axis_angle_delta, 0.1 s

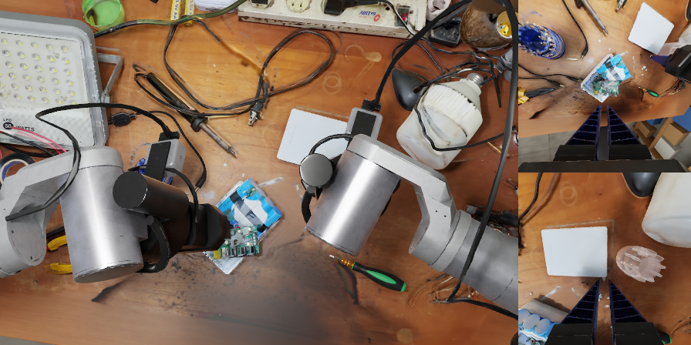R 351 -77 21, 26 -3 -97, -14 -99 0, 18. L 235 101 109, 7 -30 -95, 21 -93 31, 14. Camera 182 24 1011, 17 3 -99, 15 -99 0

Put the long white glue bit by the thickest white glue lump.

right position: 0.0 0.0 -0.6; rotation: -0.09 0.45 -0.89 0.2; gripper: 1.7
left position: 0.0 0.0 0.0; gripper: 1.2
